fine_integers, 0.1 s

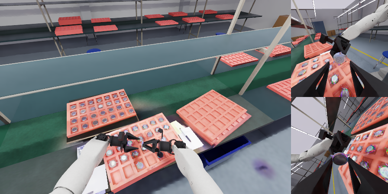R 539 55 214, 8 100 3, 58 -2 -81, 42. L 544 98 218, -8 -100 -5, -99 9 -14, 56. Base. Camera 157 60 948, 74 -1 -68, -1 -100 1
53930,5453,21356,-15073,-4159,-5520,4232,54355,9844,21836,11112,-13878,12247,5556,0,0,0

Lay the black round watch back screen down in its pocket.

53983,5485,21377,-15073,-4159,-5520,3112,53956,8835,21632,11005,-13900,12132,5744,0,0,0
